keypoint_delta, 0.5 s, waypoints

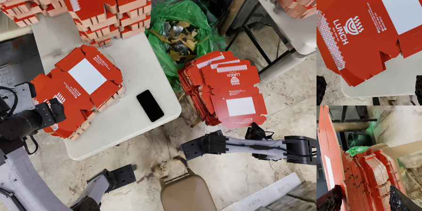R 563 1003 151, 16 45 88, -9 89 -44, 50. L -353 513 123, -18 87 46, 94 0 35, 94. Camera 984, 0 96 27, 100 0 0

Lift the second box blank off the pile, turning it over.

R500498502498501499500493504 L500500500
